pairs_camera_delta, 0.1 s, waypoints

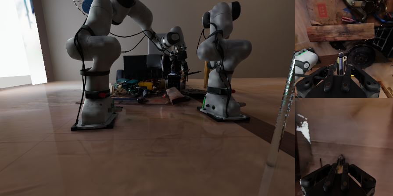R 714 -42 1207, 0 98 22, 99 -3 13, 17. L 311 -195 1023, 28 94 19, 10 -22 97, 37. Camera 245, 0 -97 -23

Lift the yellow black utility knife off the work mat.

R: position x=-2 y=-2 z=-3 rotation rx=+0.4 ry=+0.1 rz=+0.1 grip=-17 | L: position x=+1 y=+0 z=+1 rotation rx=+0.1 ry=-0.9 rz=-0.2 grip=-37
